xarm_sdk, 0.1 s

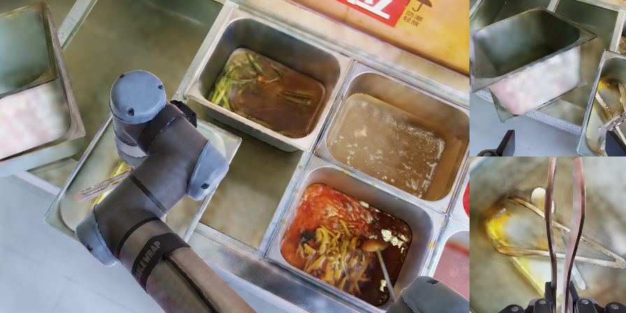R 455 130 343, -8 14 -99, -85 -53 0, 18. L 377 364 573, 48 -2 -88, -2 -100 1, 88. Camera 208 -76 1318, 29 3 -96, 10 -99 0
right.set_servo_cartesian([455.1, 129.9, 342.8, -179.7, 9.6, -58.3])
right.set_gripper_position(172)
left.set_servo_cartesian([377.2, 364.1, 572.9, 179.5, -28.7, -0.8])
left.set_gripper_position(850)

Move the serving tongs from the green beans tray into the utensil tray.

right.set_servo_cartesian([460.0, 131.0, 265.3, -179.3, 9.3, -58.7])
right.set_gripper_position(4)
